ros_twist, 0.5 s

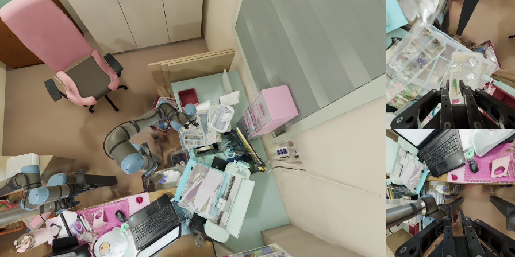R 165 23 347, 9 41 -91, -8 -90 -42, 22. L -40 762 150, 0 0 -100, -93 -38 0, 29. Camera 366 594 1547, -25 11 -96, 39 92 1

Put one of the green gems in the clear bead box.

right_twist: {linear: {x: 0.000, y: 0.000, z: 0.000}, angular: {x: 0.00, y: 0.00, z: 0.00}}
right_gripper: {position: 0.022}
left_twist: {linear: {x: -0.001, y: 0.002, z: 0.000}, angular: {x: 0.00, y: 0.00, z: 0.01}}
left_gripper: {position: 0.000}
